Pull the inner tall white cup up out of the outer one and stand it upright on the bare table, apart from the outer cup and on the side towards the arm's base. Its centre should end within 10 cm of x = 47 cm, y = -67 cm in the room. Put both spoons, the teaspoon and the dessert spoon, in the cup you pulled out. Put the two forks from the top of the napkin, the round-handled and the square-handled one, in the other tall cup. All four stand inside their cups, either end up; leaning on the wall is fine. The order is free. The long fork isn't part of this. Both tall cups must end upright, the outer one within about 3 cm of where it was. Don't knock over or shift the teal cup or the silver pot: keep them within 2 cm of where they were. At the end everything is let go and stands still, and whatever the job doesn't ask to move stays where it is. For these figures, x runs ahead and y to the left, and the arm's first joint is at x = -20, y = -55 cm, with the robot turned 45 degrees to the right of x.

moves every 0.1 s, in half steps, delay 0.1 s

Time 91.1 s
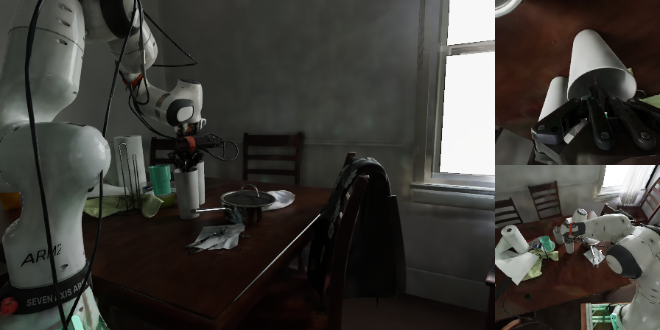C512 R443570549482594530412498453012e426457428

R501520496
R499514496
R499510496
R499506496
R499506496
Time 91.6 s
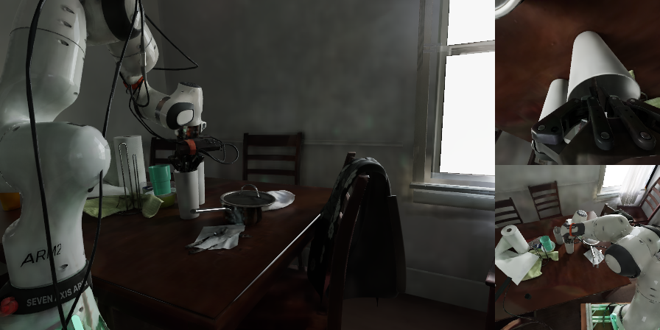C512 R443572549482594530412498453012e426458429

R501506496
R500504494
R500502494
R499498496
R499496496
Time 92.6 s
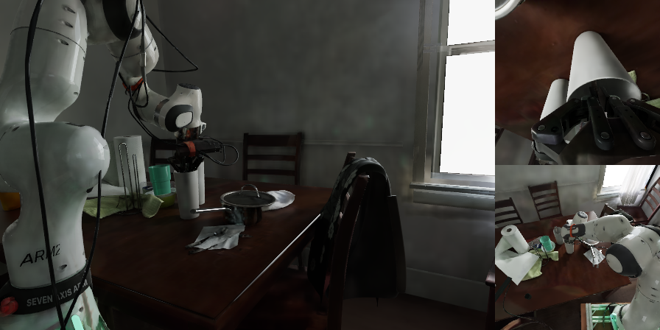C512 R443573549483593532412500453012e427457428

hold
hold
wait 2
R500500500498500499515
R500500500498500499515
R500500500498500499515
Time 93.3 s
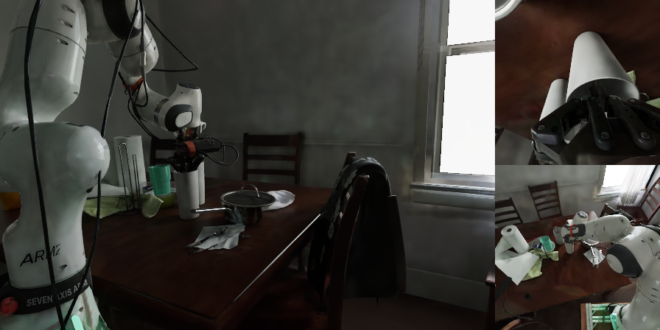C512 R443573548483593532412500453021e427457428

R500500500498500499507
hold
hold
hold
hold
hold
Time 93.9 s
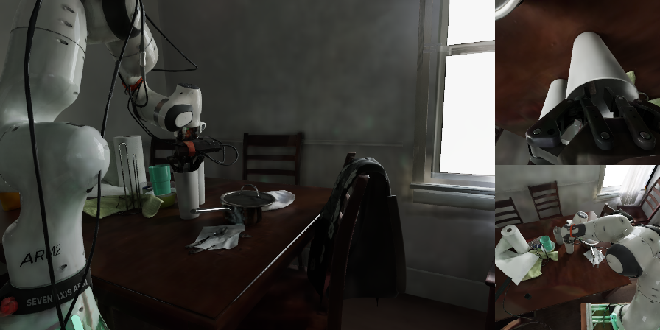C512 R442573548483593531412500453028e426457428

hold
R504500501
hold
hold
hold
hold
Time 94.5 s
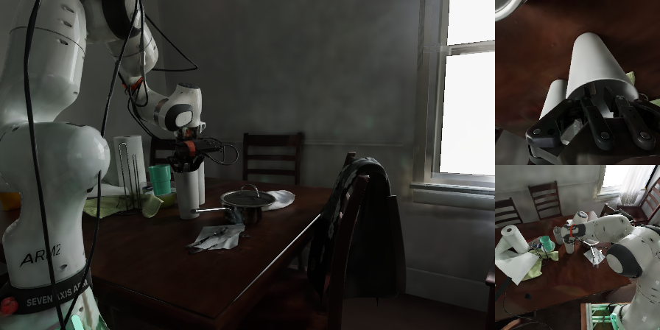C512 R443573548483594531412500453028e426457428

hold
hold
R503482499
R504460495
R506426489
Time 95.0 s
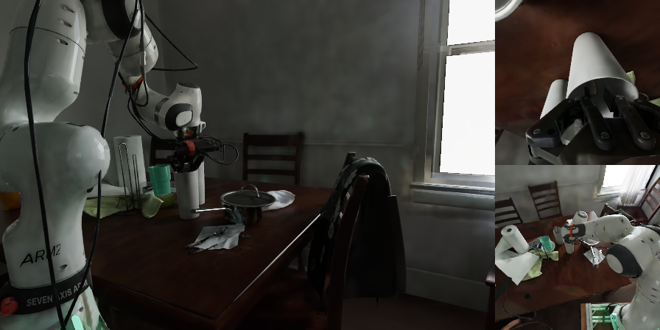C512 R443572548484594531412500453028e426456427

R507398484
R506394475501498498500
R504400470
R500430456499492489500
R496460442495486482500
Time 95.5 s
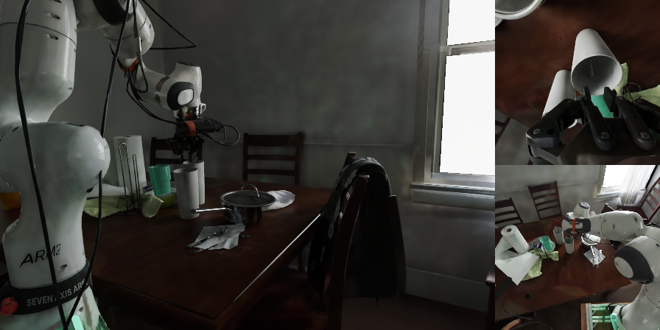C512 R445553546485594531412502452028e425451419

R491486424494478473500
R487500410492472466500
R485506403493468464500
R485510403493468462500
R488516408495466463500
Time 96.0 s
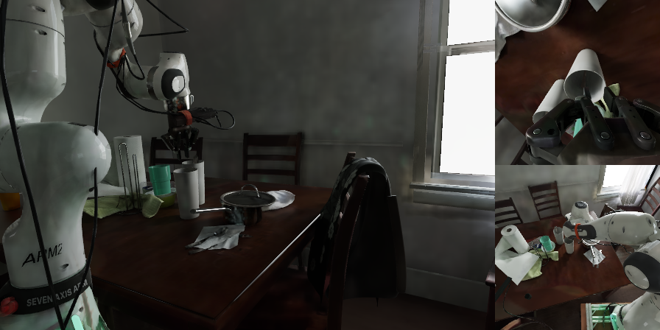C512 R445552533501597522424515437028e422446410

R489526412495464463500
R489534417495464463500
R489542418497462465500
R488546420496462467500
R487548422496460467500
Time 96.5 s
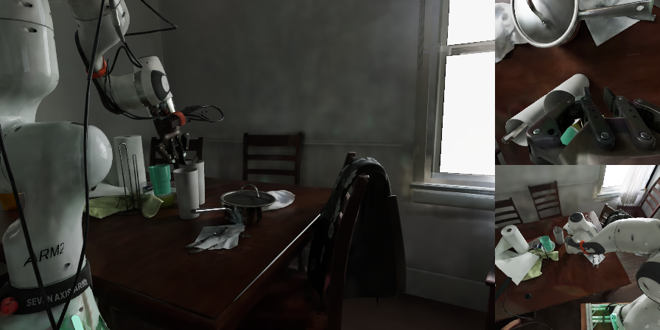C512 R445557519522596518446527421028e420443402

R487550422495458469500
R483550423497458470500
R482550420495456471500
R482550420494456473500
R480548420493456475500
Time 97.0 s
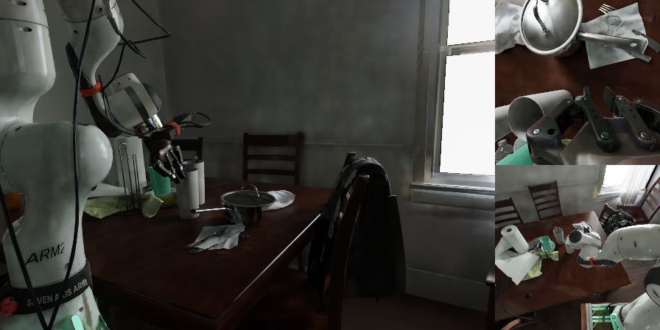C512 R447567506540590520475531408028e419442398

R482548420493456477500
R482548420491456476500
R482548420490454478500
R482548420490454480500
R482550420490452480500
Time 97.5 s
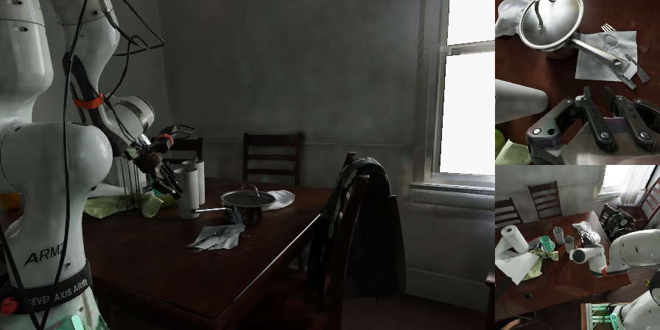C512 R448575494552582527507527404028e419441395

R483552423489452482500
R480554424488452484500
R481558429488452486500
R482562431485452487500
R483570436483452486500
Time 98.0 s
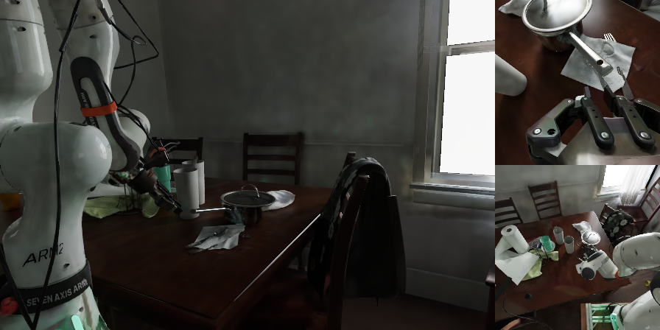C512 R449583484555574539540517410028e419441396

R486574441483454486500
R486564453486468491500
R489560456485472493500
R490554459487476494500
R492550460487476494500
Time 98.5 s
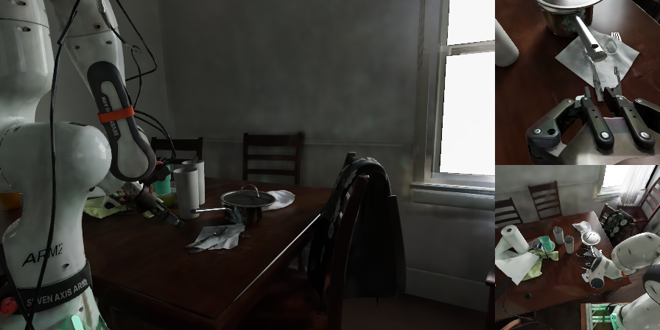C512 R450591478552571547561507421028e420442400

R490544459489482496500
R491542463490486499500
R493538468491490501500
R495538469491490501500
R497538470491492501500
